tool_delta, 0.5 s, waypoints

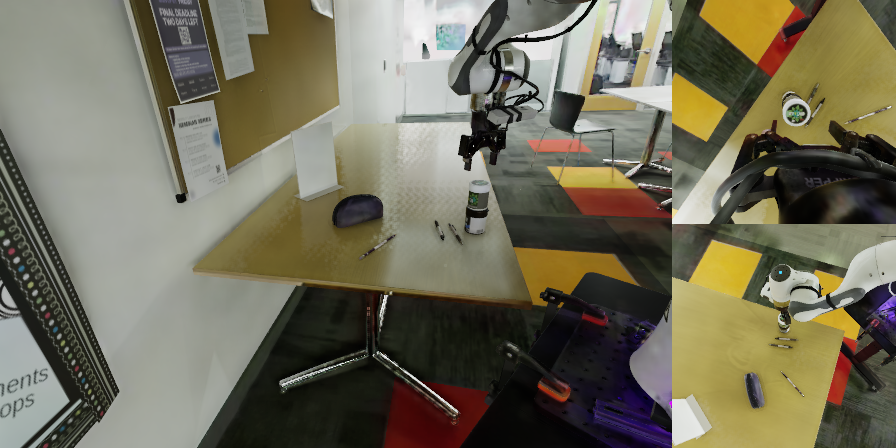R 403 355 1020, 0 100 -2, -92 -1 -39, 90. Camera 563, -3 45 89, 100 6 0

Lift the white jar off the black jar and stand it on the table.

R502495563501498500500
